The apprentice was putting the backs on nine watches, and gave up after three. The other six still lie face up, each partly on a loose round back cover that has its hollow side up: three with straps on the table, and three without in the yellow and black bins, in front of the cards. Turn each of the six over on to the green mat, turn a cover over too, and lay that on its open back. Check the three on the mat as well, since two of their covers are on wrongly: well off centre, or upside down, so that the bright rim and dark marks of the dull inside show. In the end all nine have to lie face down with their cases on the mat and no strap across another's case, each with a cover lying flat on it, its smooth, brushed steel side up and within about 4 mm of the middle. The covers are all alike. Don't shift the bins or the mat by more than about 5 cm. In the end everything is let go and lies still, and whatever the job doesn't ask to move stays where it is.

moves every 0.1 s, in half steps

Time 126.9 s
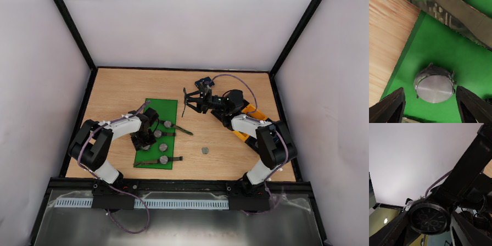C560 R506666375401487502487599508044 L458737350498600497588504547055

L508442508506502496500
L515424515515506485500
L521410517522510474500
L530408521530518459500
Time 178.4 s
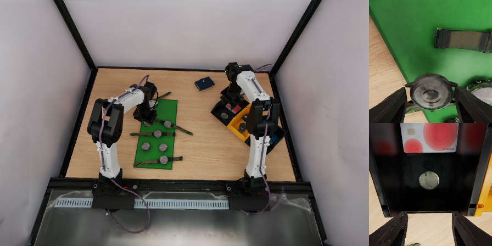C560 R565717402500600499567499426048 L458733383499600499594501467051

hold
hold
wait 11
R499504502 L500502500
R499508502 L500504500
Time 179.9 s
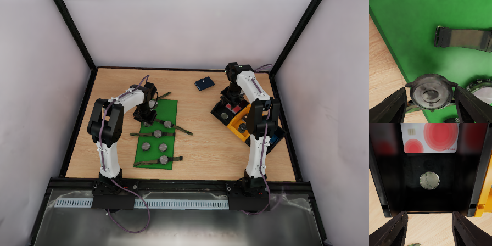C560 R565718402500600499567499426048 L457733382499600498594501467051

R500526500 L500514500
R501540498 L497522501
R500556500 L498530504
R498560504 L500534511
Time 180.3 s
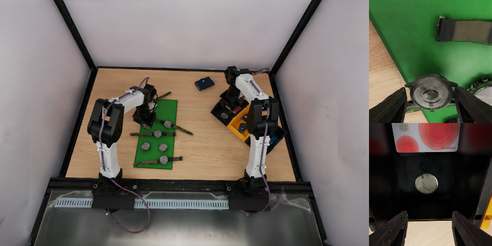C560 R565724401500600497567498426048 L457736381498600497595501467051

R499560508 L503532514
R498560510 L505530515
R497556512 L505522515
R497554512 L505516515
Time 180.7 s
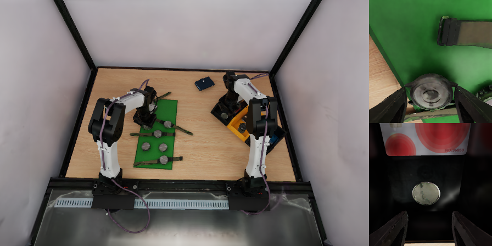C560 R565732401500600498567499426048 L456739381498600497595501468051

R498548510 L504512512
R499544508 L504512510
R500536506 L502512510
R498532504 L502510510
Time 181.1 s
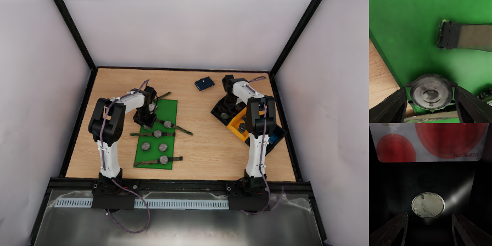C560 R565738402500600499567500426048 L457739381498600498595501468051

R499526502 L503508508
R500522500 L502504505
R500518500 L500502504
R501516498 L502502505
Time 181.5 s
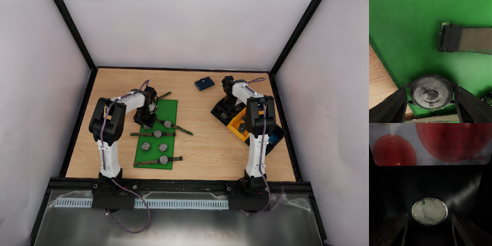C560 R565740402500600500567500426048 L457740382499600498595501468051

R501514498 L502502505
R500512496 L502502505
R500510496 L502502505
R500510496 L500502504
R500510496 L500502504
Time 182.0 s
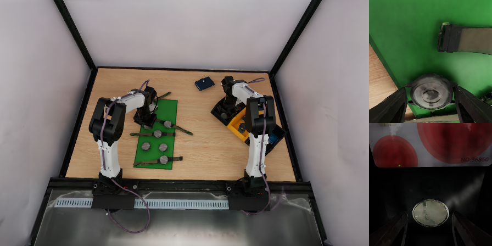C560 R565740402500600500567501426048 L457740382499600498595501468051

R500510496 L500502504
R502506496 L500502504
L500502504
L500502504
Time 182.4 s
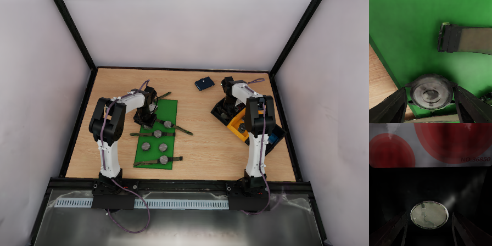C560 R565741402500600500567500426048 L457740382499600498595501468051

R501502498499500502485 L500502504500500500514
R501502498499500502485 L500502504501502498514
R501502498499500502490 L500502504500502500512
R501502498499500502494
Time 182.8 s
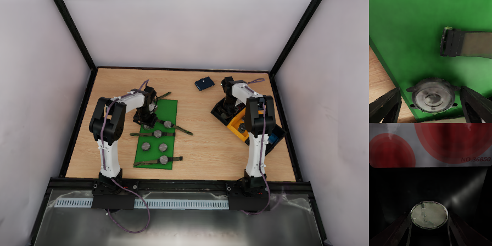C560 R565741402500600500567500426039 L457740382499600498595500468064

R501502498499500502494 L503496497
R501502498499500502494 L503496497
R499498497499500502504 L503494497
R499494497 L503492497
R499482497 L503484497
R499468497 L503476497
R499442497 L503460497501500498500
R497418501 L505444498
R500384504 L515422495508500486500
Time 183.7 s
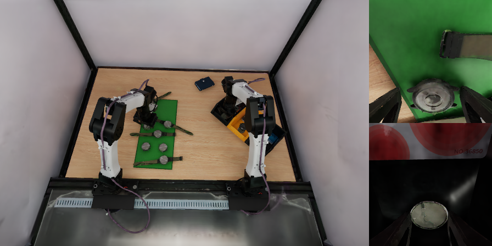C560 R565738401499600497567498426039 L457740383500600499595500468064

R500360511 L522404490515498474500
R492350503511502505500 L538392481529496451500
R486346492515504511500 L552386474539496434500
R463362474527510529500 L567394474547500420500
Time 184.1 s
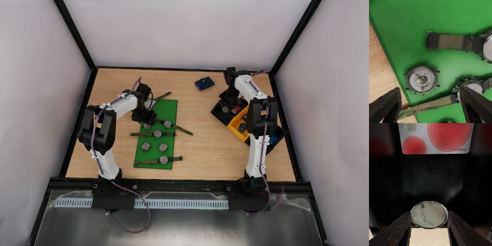C560 R564724402497600500567502426039 L460729381518598512594486469064

R444374468538516544500 L581398484552504411500
R416396463551520565500 L588400491556512408512
R395410471562522580500 L593394496558520407512
R377420483568514591500 L596384499562530409508
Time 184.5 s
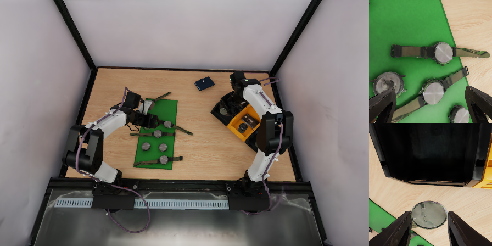C560 R555714390473595517557530424039 L469722378553579532583460461075

R364416497569508599500 L596378499566540410500
R358406508570496603500 L595372496570550417500
R357396509567486604500 L591366490573556420500
R358388503565472603500 L589362483576566428500
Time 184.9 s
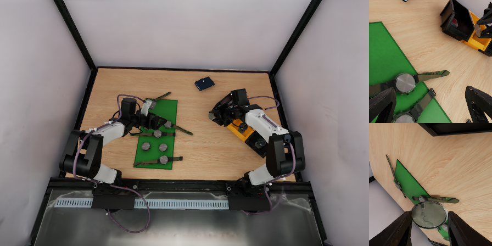C560 R539713384438570536536566434039 L481712379582543537556448435075

R361378496561460602500 L585370477575572434500
R363370486562446595500 L582382469571576445500
R367366477560436590500 L579388462570576453500
R378376470556430578500 L573398459560566465500
